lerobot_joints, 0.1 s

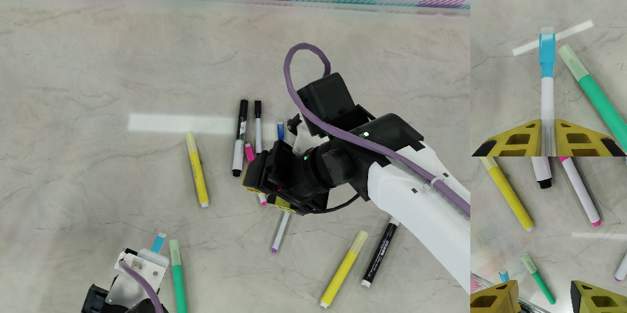R joints 28 113 86 -47 -31 48, 339 -33 100, -3 56 -83, -28 -80 -53, 37. L joints -56 67 29 -25 -28 -28, 200 143 63, 60 -7 -80, -32 -94 -16, 8. Camera 149 3 755, 35 1 -94, 4 -100 0
{"right_j1.pos": 28.2, "right_j2.pos": 112.6, "right_j3.pos": 86.0, "right_j4.pos": -47.4, "right_j5.pos": -30.6, "right_j6.pos": 47.5, "right_grip.pos": 40, "left_j1.pos": -56.4, "left_j2.pos": 67.0, "left_j3.pos": 28.6, "left_j4.pos": -25.0, "left_j5.pos": -27.7, "left_j6.pos": -27.9, "left_grip.pos": 9}

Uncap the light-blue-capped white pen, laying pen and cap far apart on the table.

{"right_j1.pos": 29.2, "right_j2.pos": 119.5, "right_j3.pos": 93.2, "right_j4.pos": -56.6, "right_j5.pos": -41.4, "right_j6.pos": 50.1, "right_grip.pos": 38, "left_j1.pos": -60.9, "left_j2.pos": 72.3, "left_j3.pos": 36.7, "left_j4.pos": -27.8, "left_j5.pos": -35.9, "left_j6.pos": -19.2, "left_grip.pos": 0}
